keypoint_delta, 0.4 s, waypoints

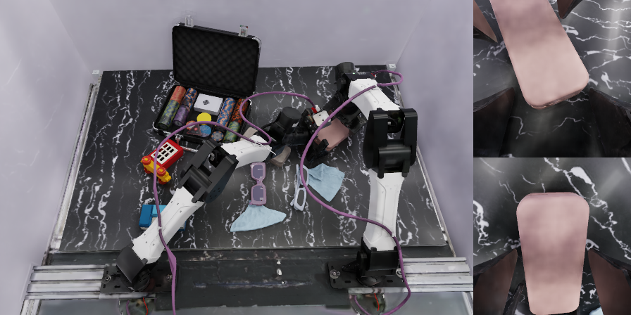R 339 929 667, 33 91 25, 63 -1 -78, 86. L 260 947 612, 90 35 27, 28 0 -96, 87. Camera 965, -1 86 50, 100 2 0

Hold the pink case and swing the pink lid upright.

R500498499499500504504500497 L502500500501498505497498503
